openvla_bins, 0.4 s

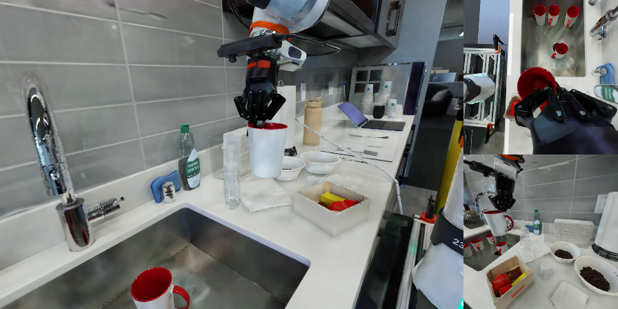R 49 -51 514, -16 99 -3, -77 -10 63, 10. Camera 354, -4 -95 -31

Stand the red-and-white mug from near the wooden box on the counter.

142 155 160 130 156 137 0
